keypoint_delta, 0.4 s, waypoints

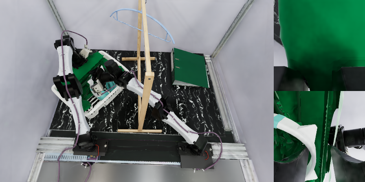R -263 734 523, -94 33 5, -31 -92 22, 46. L -374 795 611, 14 97 20, 78 1 -63, 21. Camera 918, 1 87 50, 100 -2 0

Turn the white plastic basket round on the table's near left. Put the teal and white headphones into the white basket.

R511495500498496502501504499 L500500500484500513516500487
